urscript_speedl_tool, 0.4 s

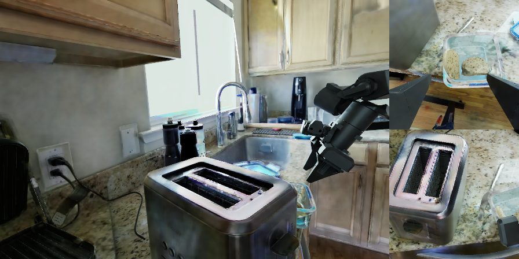R 278 218 508, -53 83 18, 38 4 92, 86. Camera 367, -1 18 98, 100 6 0

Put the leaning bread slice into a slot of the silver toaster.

speedl(in_tool([-0.001, 0.000, 0.039, 0.07, -0.04, -0.09]), a=5)
rq_move(0)
